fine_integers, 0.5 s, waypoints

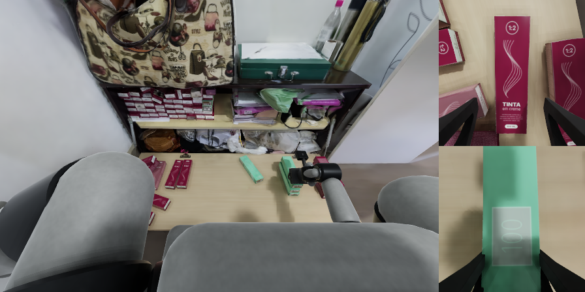R 470 -295 87, 49 1 -87, -1 -100 -1, 43. L 394 398 103, -11 -29 -95, -95 31 2, 65. Base. Camera 65 61 718, 70 0 -72, 0 -100 0
47023,-29511,8659,-30281,163,-8012,4281,39352,39826,10274,16815,-23188,2490,6500,0,0,0

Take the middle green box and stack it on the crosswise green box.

47014,-29653,8070,-30281,163,-8012,7042,39360,39802,10276,16794,-23099,2634,6692,0,0,12
